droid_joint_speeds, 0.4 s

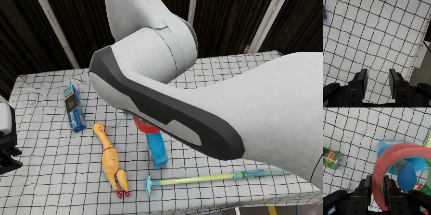R joints 56 -3 -22 -116 -2 112 64, 451 43 339, 1 -1 -100, -96 -27 0, 14. L joints 45 -41 -18 -152 -13 112 62, 309 387 312, 0 0 -100, -95 -31 0, 28. Camera 120 20 851, 50 -4 -87, -8 -100 0

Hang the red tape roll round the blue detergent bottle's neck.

[0.00, 0.06, -0.02, -0.13, 0.02, 0.18, -0.03, 1.00, 0.00, 0.00, 0.00, 0.00, 0.00, 0.00, 0.00, 0.67]
